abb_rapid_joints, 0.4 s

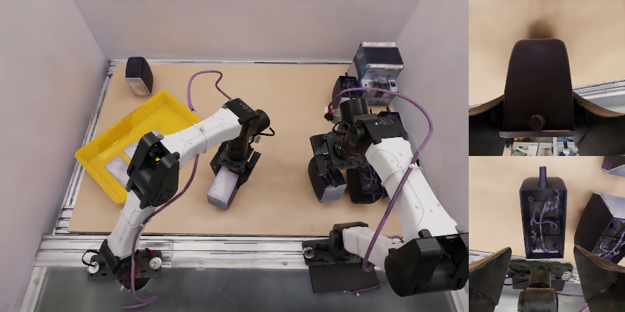R joints 2 65 59 -65 -1 -4, 200 -294 147, 30 3 -95, 12 -99 1, 84. L joints -52 130 115 -82 3 -22, 217 -4 76, -12 8 -99, -49 -87 -1, 62. Camera -117 -5 842, 47 -2 -88, -6 -100 -1
T_ROB_R: MoveAbsJ [1.9,64.5,58.7,-64.9,-1.3,-4.3], vmax, fine, tool0;
T_ROB_R: g_MoveTo 83.7;
T_ROB_L: MoveAbsJ [-52.0,130.4,114.9,-81.8,2.9,-22.4], vmax, fine, tool0;
T_ROB_L: g_MoveTo 62.0;

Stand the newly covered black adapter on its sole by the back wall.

T_ROB_R: MoveAbsJ [1.6,67.0,48.8,-52.0,-1.5,-4.4], vmax, fine, tool0;
T_ROB_R: g_MoveTo 82.5;
T_ROB_L: MoveAbsJ [-52.5,125.2,113.9,-82.1,1.3,-23.1], vmax, fine, tool0;
T_ROB_L: g_MoveTo 40.4;
